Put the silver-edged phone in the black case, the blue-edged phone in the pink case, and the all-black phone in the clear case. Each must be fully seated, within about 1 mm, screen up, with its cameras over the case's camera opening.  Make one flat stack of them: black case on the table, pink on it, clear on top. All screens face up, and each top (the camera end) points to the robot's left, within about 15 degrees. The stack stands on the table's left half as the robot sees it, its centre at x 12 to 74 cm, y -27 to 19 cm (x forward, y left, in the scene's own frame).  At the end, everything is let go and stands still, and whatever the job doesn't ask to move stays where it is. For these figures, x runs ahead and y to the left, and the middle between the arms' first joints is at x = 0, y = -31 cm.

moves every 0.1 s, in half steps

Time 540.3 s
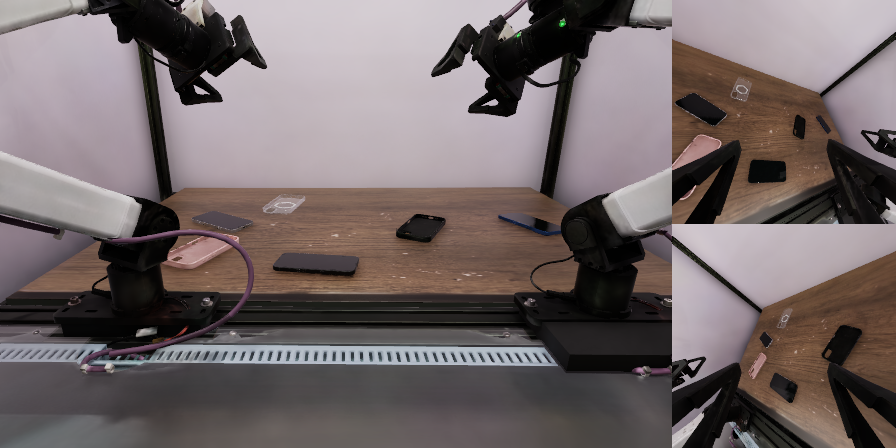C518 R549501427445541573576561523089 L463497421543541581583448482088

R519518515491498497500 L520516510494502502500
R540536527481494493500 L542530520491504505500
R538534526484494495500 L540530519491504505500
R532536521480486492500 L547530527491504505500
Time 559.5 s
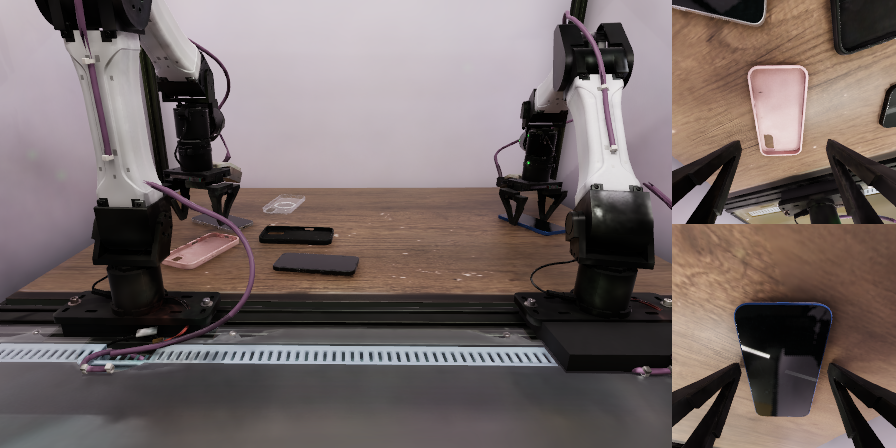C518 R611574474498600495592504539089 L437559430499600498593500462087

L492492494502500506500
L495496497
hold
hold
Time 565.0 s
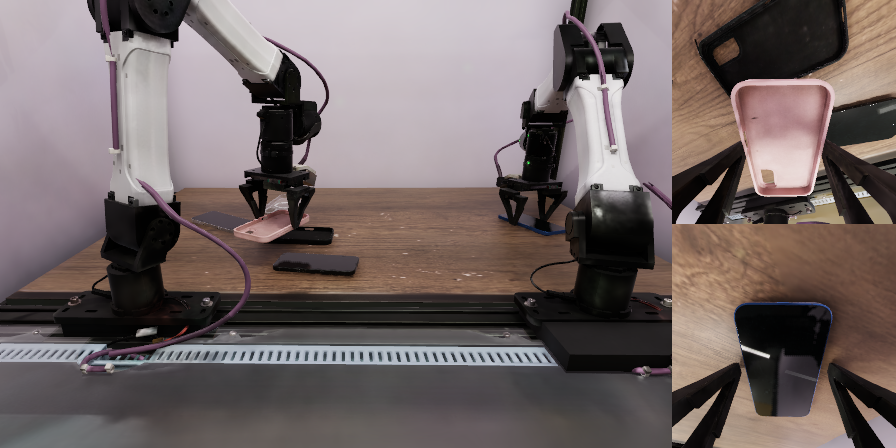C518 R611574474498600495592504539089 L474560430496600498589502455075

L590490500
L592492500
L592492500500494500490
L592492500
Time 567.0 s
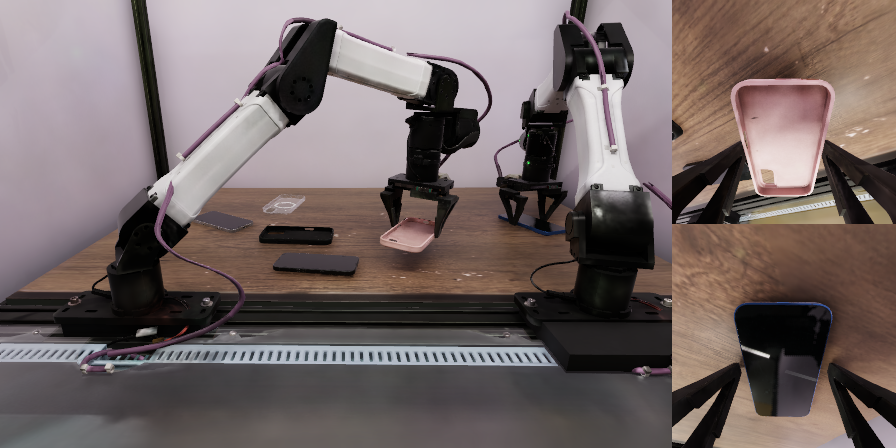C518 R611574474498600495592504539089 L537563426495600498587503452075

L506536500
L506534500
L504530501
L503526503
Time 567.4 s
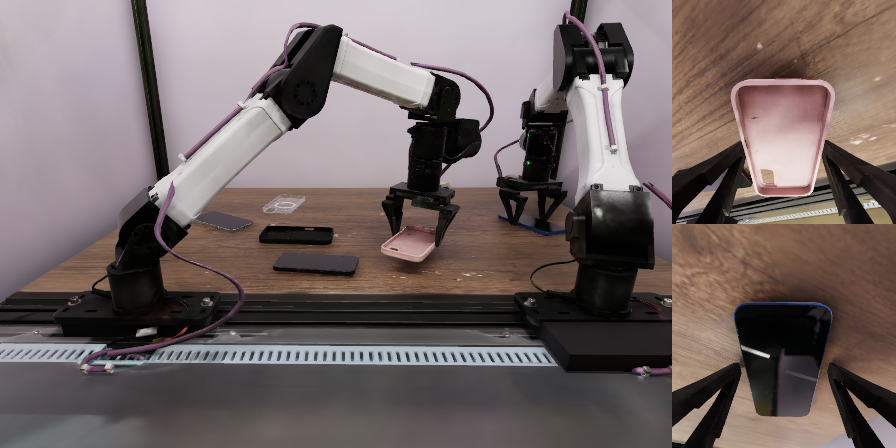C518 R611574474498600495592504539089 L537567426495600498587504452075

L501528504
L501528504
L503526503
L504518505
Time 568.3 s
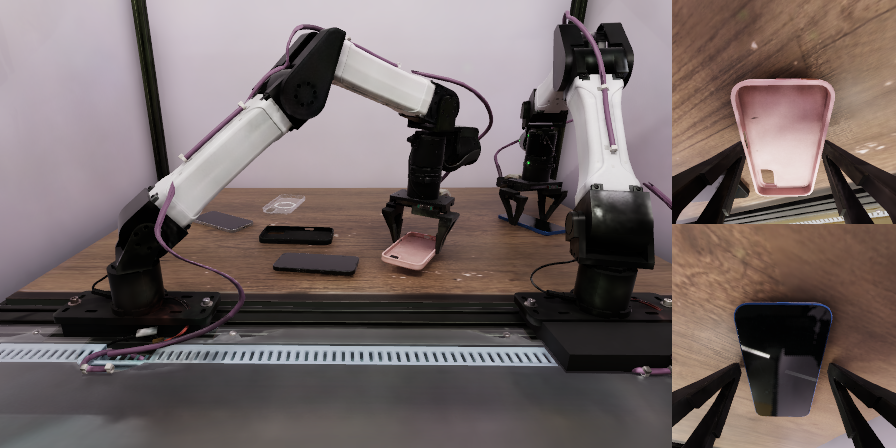C518 R611574474498600495592504539089 L537570426495600498588503452075

L499508503
L498508501
L498504501
hold
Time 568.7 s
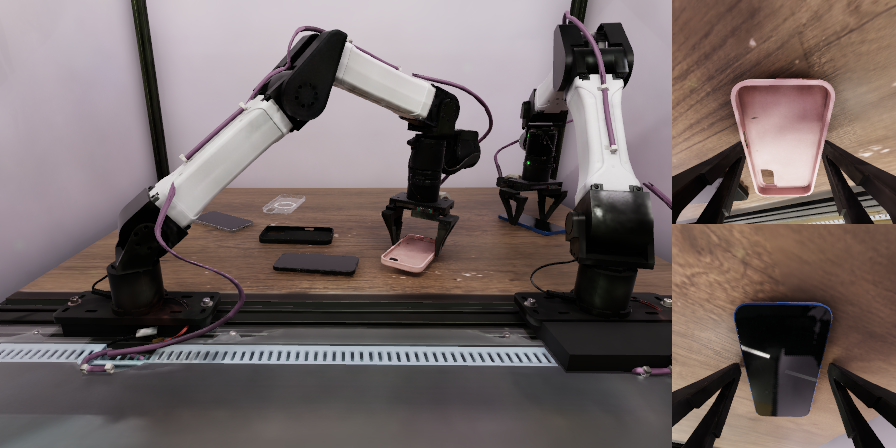C518 R611574474498600495592504539089 L537571426495600498588504452075

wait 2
L501502502
L501508502
L501512502
L500516500
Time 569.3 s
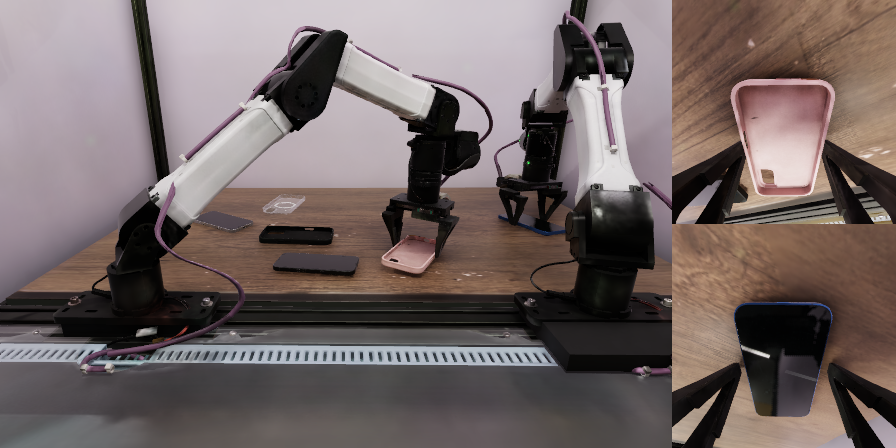C518 R611574474498600495592504539089 L537571426495600498588504452075

L500514500
L500510500
L500504500500500500514
L500504500500500500513
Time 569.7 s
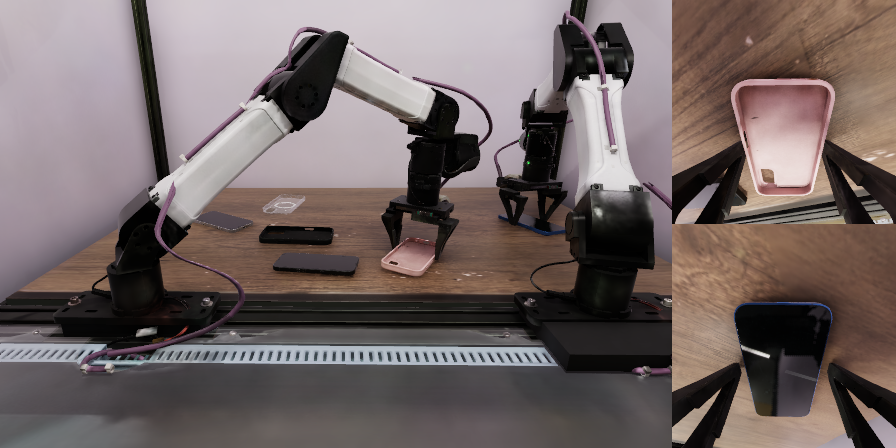C518 R611574474498600495592504539089 L537573426495600498588504452081

L501504502500500500512
hold
hold
hold
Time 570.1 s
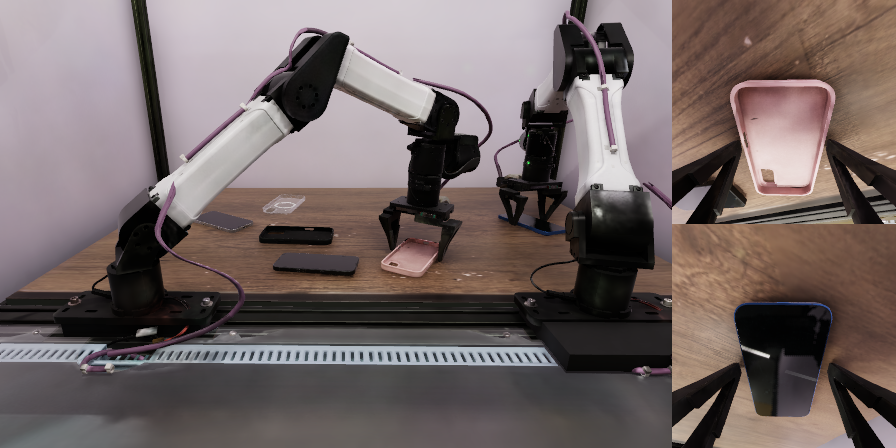C518 R611574474498600495592504539089 L537573426495600498588504452087

L500492500
L500482500
L500472500
L503462501
L501432504
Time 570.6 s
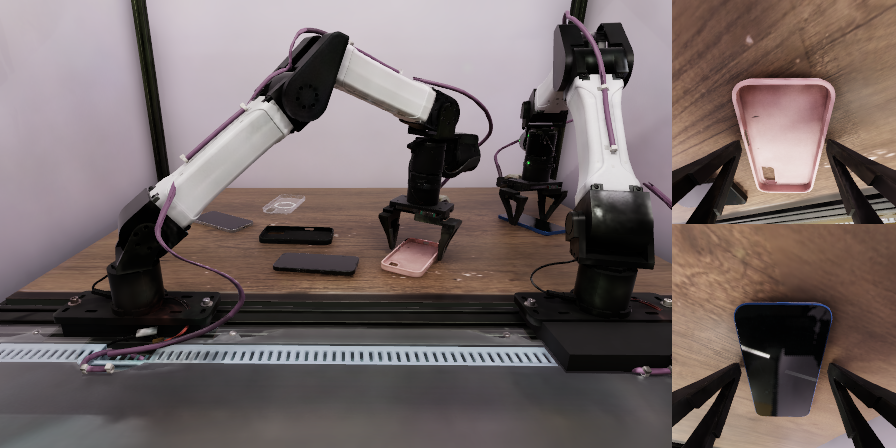C518 R611574474498600495592504539089 L537572426495600498588504452087

L499406504
L471410516501488497500
L440426523500478500500
L415440530498470501500
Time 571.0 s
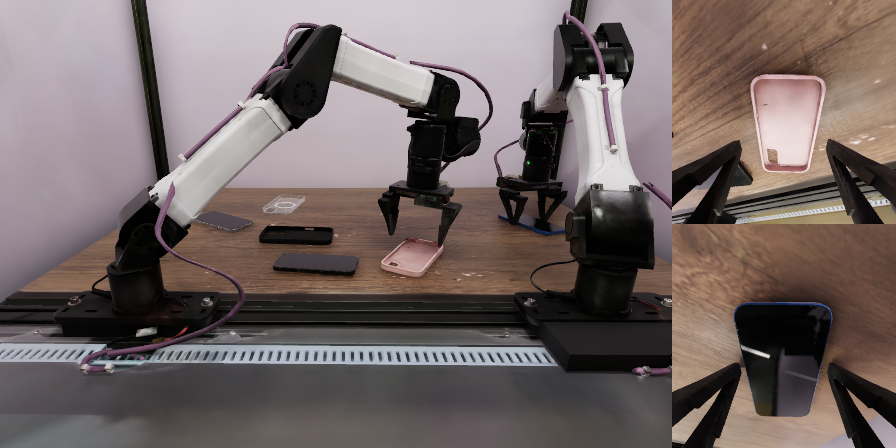C518 R611574474498600495592504539089 L535566426493600497589505455087

L407434545501464496500
L412430554505462490500
L419434554508462487500
L449446537509472489500
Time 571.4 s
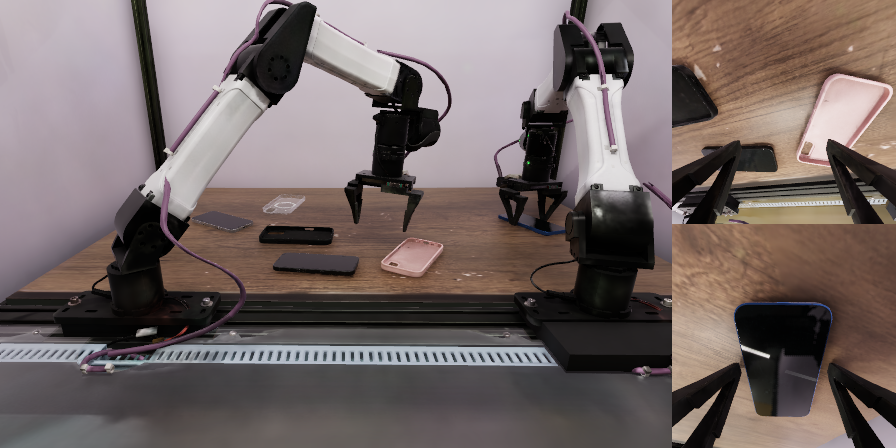C518 R611574474498600495592504539089 L519561433492600495596506472087

L451452537509472489500
L448456540509470489500
L427456542507466489500
L443452539507472489500
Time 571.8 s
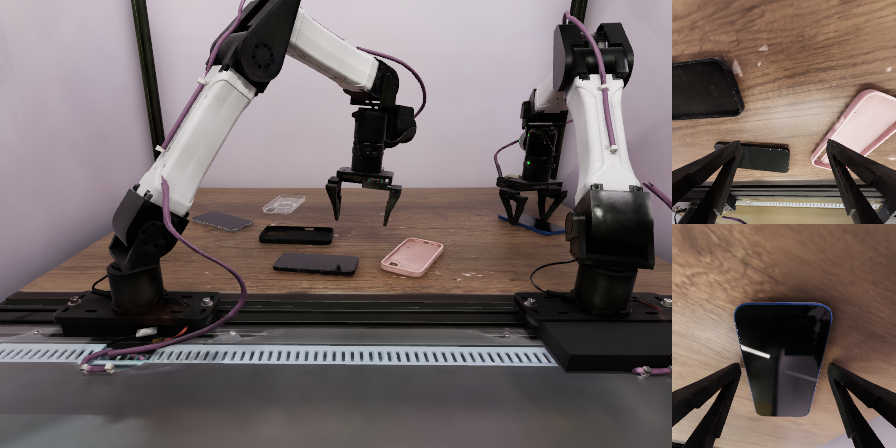C518 R611574474498600495592504539089 L510560437493600494599507486087

L443450544509472489500
L442452542509472489500
L428458538508468491500
L443458533508474491500
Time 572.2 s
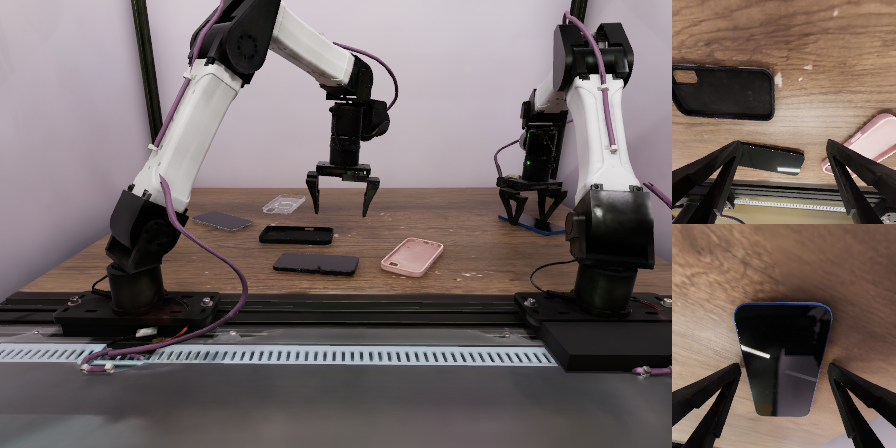C518 R611574474498600495592504539089 L500558443494600495600506500087

L441458538510470491500
L441460538510470491500
L426462539508466491500
L443462533508474491500
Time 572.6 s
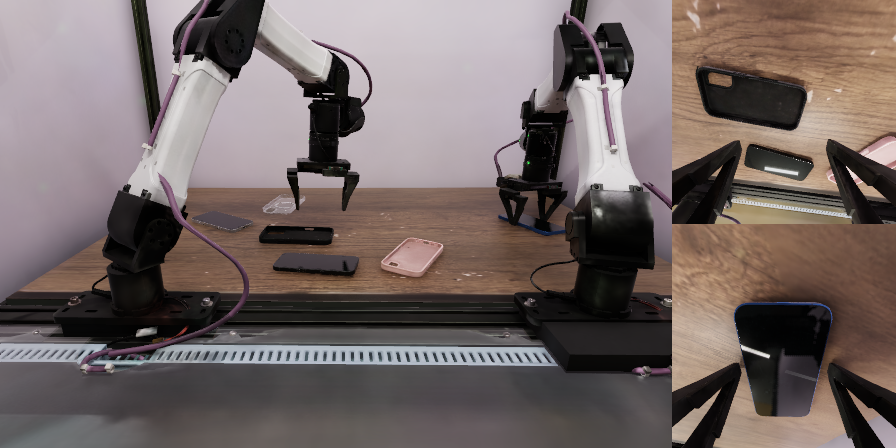C518 R611574474498600495592504539089 L490557448495600495599505515087

L438462537510472491500
L440466534510472491500
L428468538508468493500
L443466533508474493500
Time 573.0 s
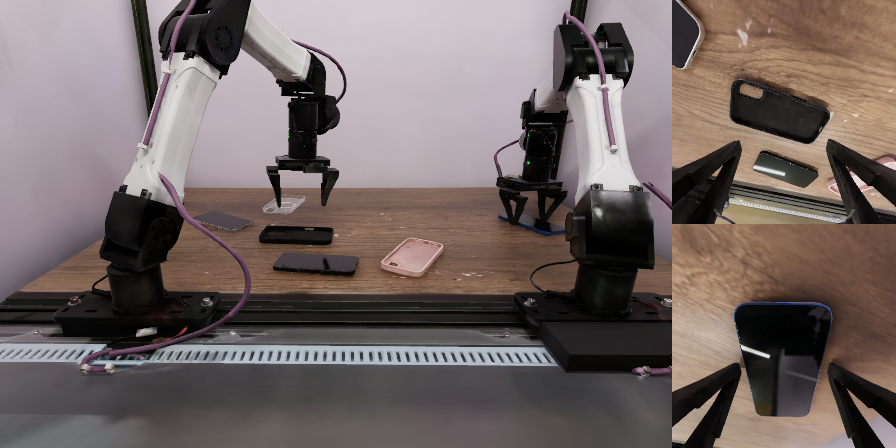C518 R611574474498600495592504539089 L480557453497600495596505529087

L438468537508472493500
L438470535510472493500
L427472540510468493500
L441472532510474493500
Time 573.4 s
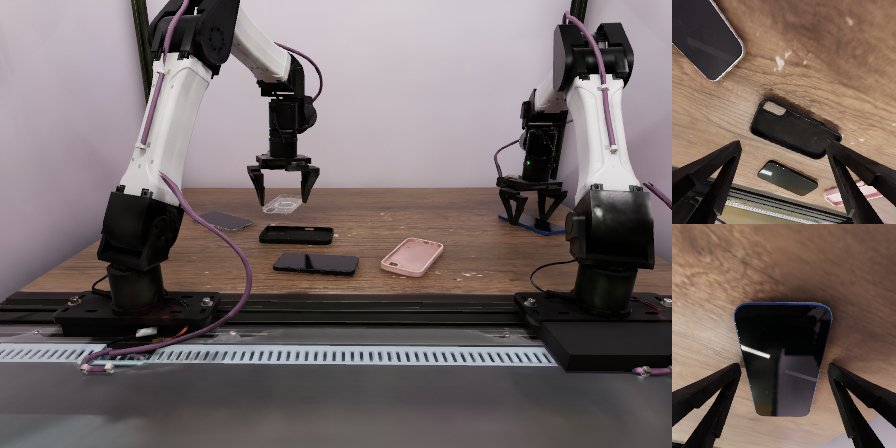C518 R611574474498600495592504539089 L470557458498600495590504542087

L438472535511472494500
L440474534511472494500
L429476540511468494500
L441476534509474495500
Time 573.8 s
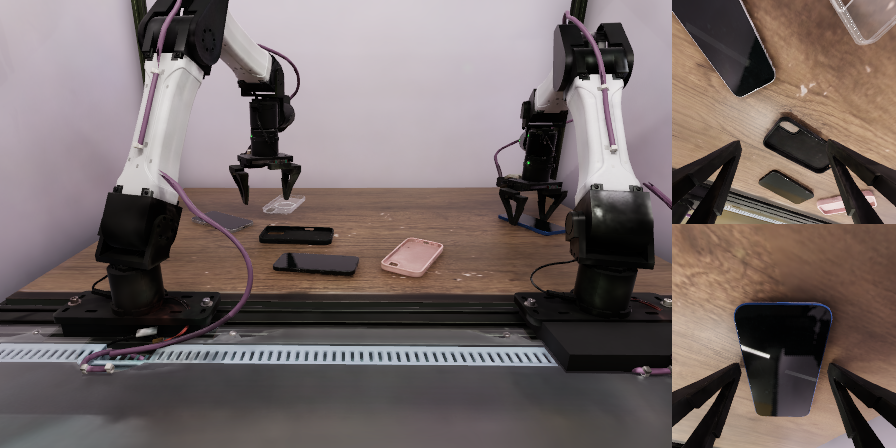C518 R611574474498600495592504539089 L462557461498600496585503553087

L436480537509472495500
L440482541509472495500
L430486550509468495500
L443486546509474495500
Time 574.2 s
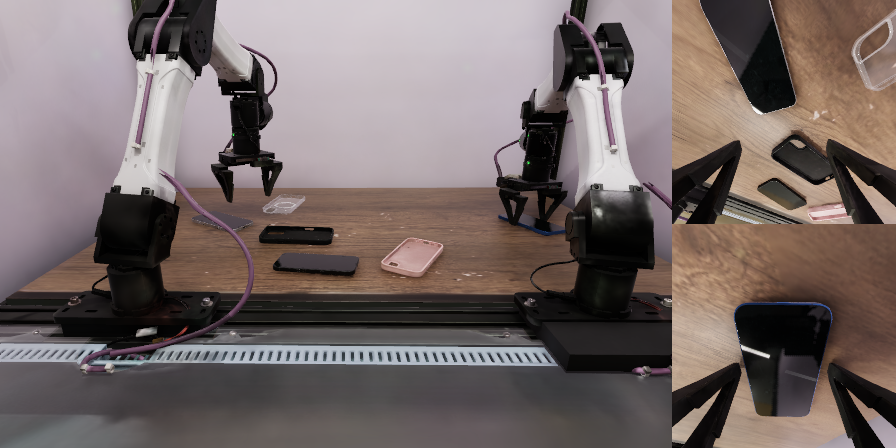C518 R611574474498600495592504539089 L450557466499600498575502566087

L441492544508472498500
L447492538506476498500
L450490541508476498500
L449490537508476498500
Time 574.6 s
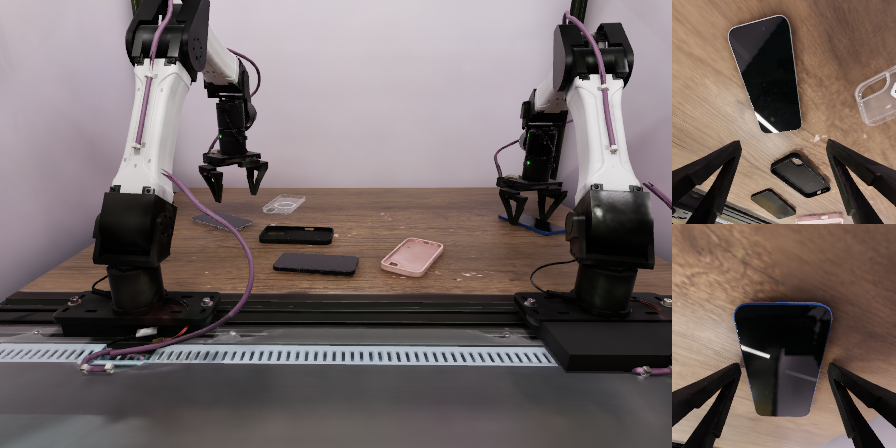C518 R611574474498600495592504539089 L442558471500600499567501574087

L453490530506480498500
L464488526506484498500
L473486526506488498500
L476486523506488498500
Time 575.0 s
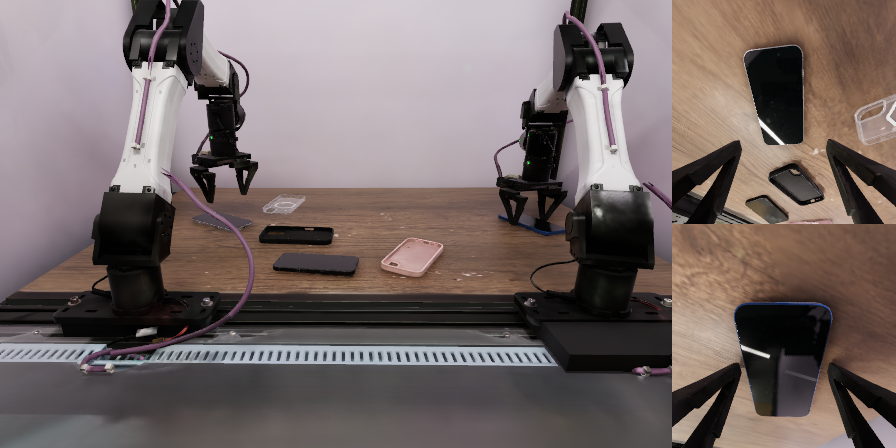C518 R611574474498600495592504539089 L437559473500600500561500579087

L475486521506488498500
L475486519506488498500
L475486519504490499500
L475486519504490499500
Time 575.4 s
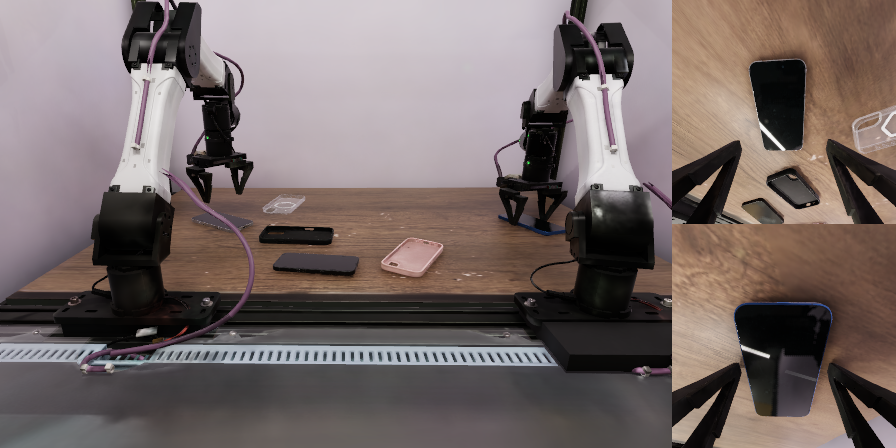C518 R611574474498600495592504539089 L434559475500600501558500582087

L480486517504492499500
L486486509504494499500
L492484507
L494484506
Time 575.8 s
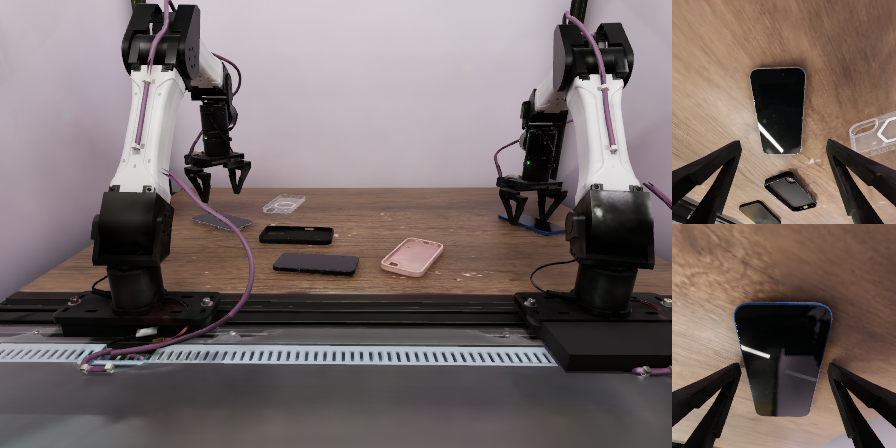C518 R611574474498600495592504539089 L433559476500600501556499583087

L494484506
L494484506
L494484506
L496486506
L497490503
L500494500
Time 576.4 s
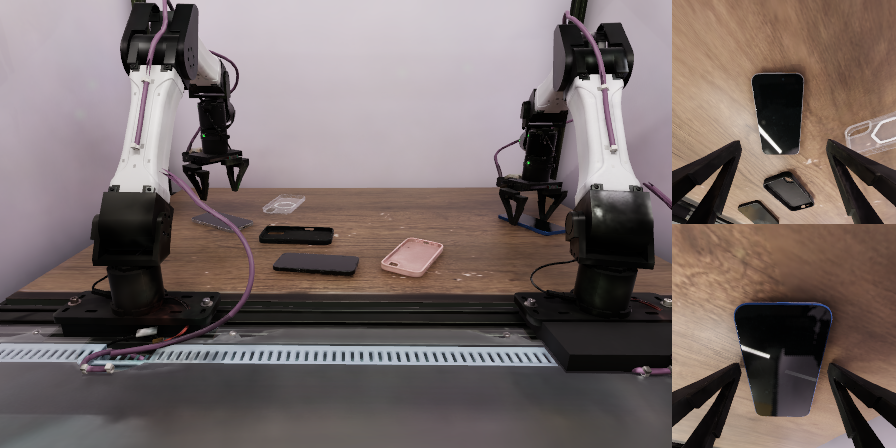C518 R611574474498600495592504539089 L432558477500600502555498584087

L502494499
L502496499
L502496499
L503496501
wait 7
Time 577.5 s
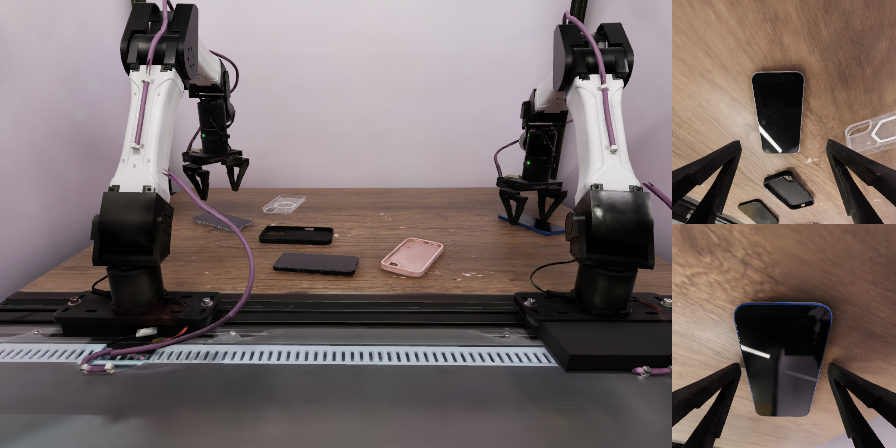C518 R611574474498600495592504539089 L432558477500600502555498584087

R500502500500502500471 L496510499
R500502500500502500471 L491526499
R500500500500502500481 L489540497
R500502500500502500490 L486552496
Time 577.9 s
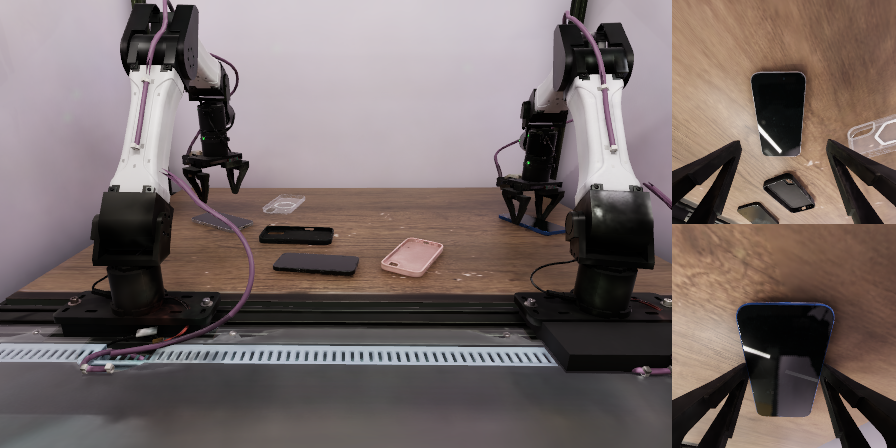C518 R611574474498600495592504539071 L432560476500600502555498584087

R500500500500502500490 L487556498
R500500500500502500490 L490558501
R500486500 L494558500
R500470500 L495556497
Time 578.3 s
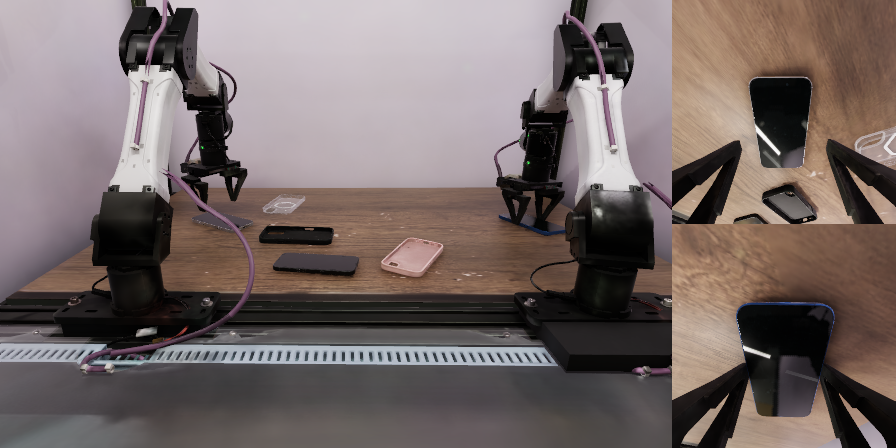C518 R611574474498600495592504539071 L431565477500600504554497584087

R497440499 L497554497
R497410497 L496554495
R498408501 L498550492493502498500
R474416483504510499490 L497550490493502498500
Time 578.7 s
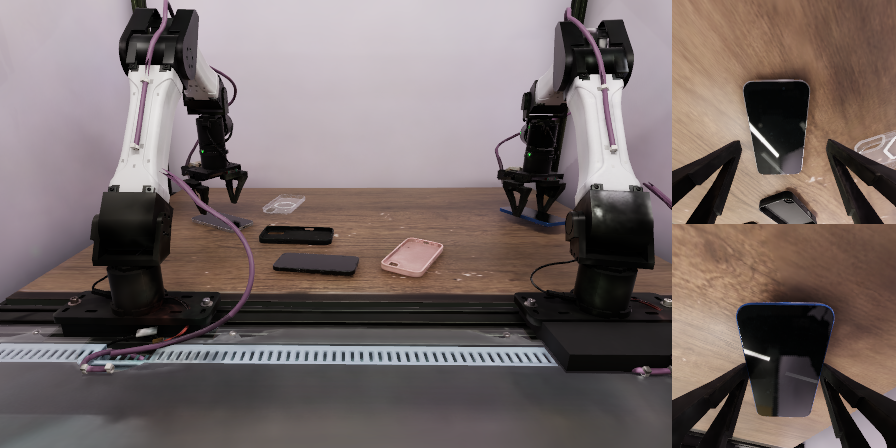C518 R611568474497600494593505538071 L431566478500600506554495584087

R448428462504518499490 L496554489491502499500
R429432449506522498490 L496556487491502499500
R413440446506524498490 L496554487491502499500
R412452455510528497490 L497550484489502499500
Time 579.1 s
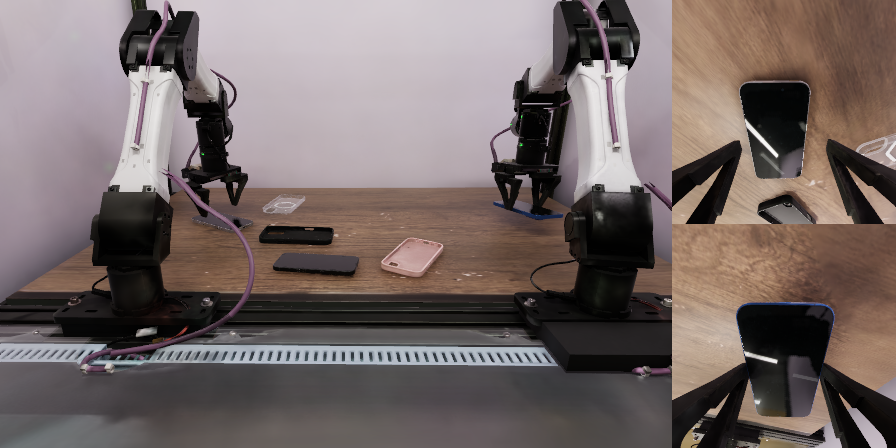C518 R602563466497600492596505529071 L431568478501600506554495584087

R416466456510532497490 L498544486490502501500
R443476472508526499490 L498544486490502501500
R443476472510526499490 L498542486492502501500
R439474473510528499490 L496540487492502501500
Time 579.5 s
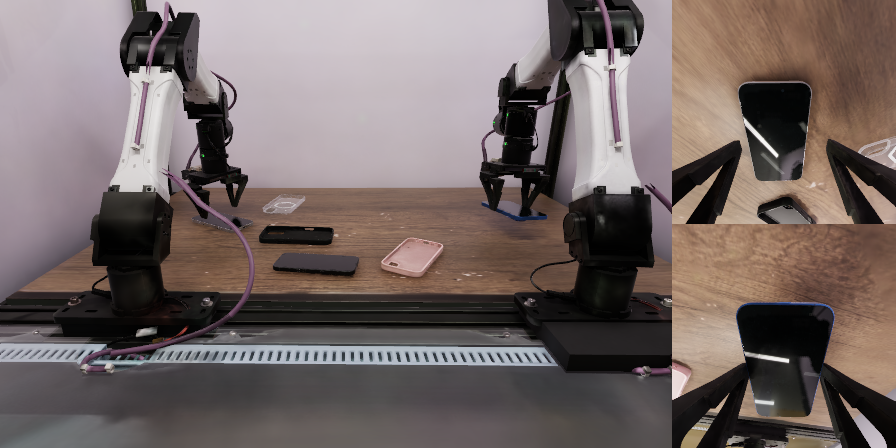C518 R593562459498600493599503517071 L431570477501600505554495584087

R423476458510530499490 L498538486492502501500
R436472470510522499490 L497524490494502500500
R436472472511524501490 L497510497
R438476470511528501490
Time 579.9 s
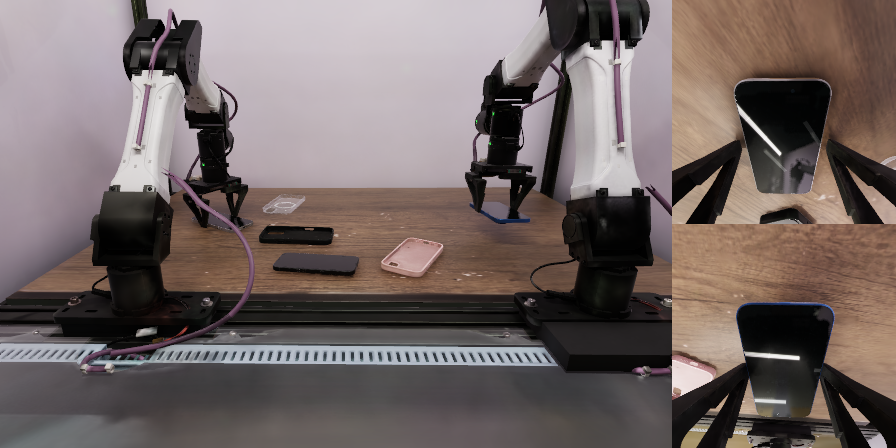C518 R583561453498600494600502506071 L431574476501600502554498584087

R425480455509532501490 L498496501
R436480464506524500490 L497496499
R437476468509526501490 L499496498
R437480468509530501490 L499496498
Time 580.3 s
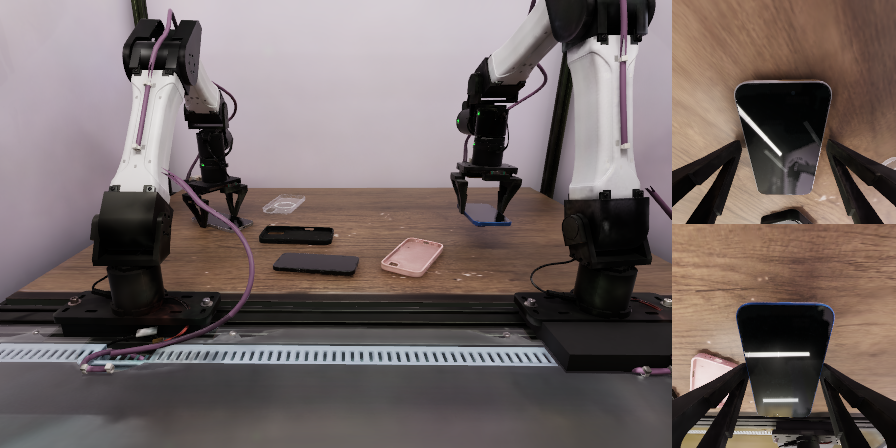C518 R573560447498600495600502495071 L430574476501600502555498584087

R428484452506532500490 L500496500
R440482463506524500490 L500494500
R438480465507526502490 L500494500
R440482465507530502490 L500496500
